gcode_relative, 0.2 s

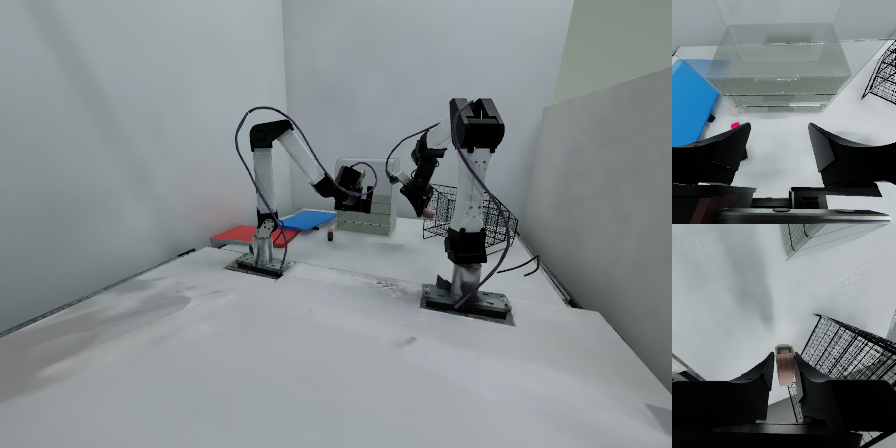R 329 -160 150, 29 27 -92, 94 -25 22, 28. L 327 81 138, 96 -3 -28, -3 -100 0, 90. Camera -700 -224 399, 89 34 -29, 36 -93 0

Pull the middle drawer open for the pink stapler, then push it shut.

T1 G91 G1 X2.1 Y3.2 Z5.3 A-0.1 B-0.3 C0.3 S0.0
T2 G91 G1 X-0.2 Y-1.0 Z0.3 A-0.2 B-0.3 C0.1 S90.0
